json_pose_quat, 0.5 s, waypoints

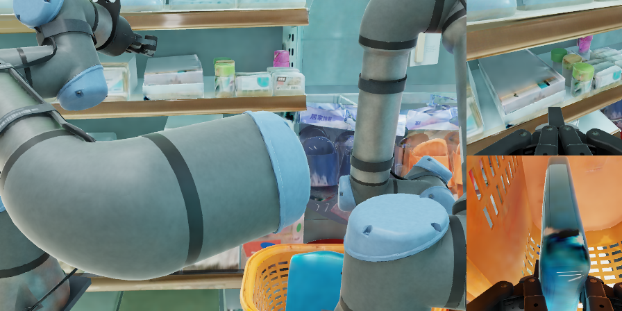R 436 -255 714, -9 53 -84, -100 -4 8, 31. L 377 184 1217, 92 -18 -35, -19 -98 0, 0. Camera -553 -192 1367, 91 19 -36, 21 -98 0
{"right": {"position": [0.436, -0.255, 0.714], "rotation": [0.166, -0.683, 0.674, 0.228], "gripper": 0.031}, "left": {"position": [0.377, 0.184, 1.217], "rotation": [0.056, 0.819, -0.080, 0.565], "gripper": 0.000}}

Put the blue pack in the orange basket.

{"right": {"position": [0.435, -0.255, 0.708], "rotation": [0.167, -0.684, 0.673, 0.226], "gripper": 0.013}, "left": {"position": [0.378, 0.184, 1.217], "rotation": [0.056, 0.819, -0.080, 0.566]}}
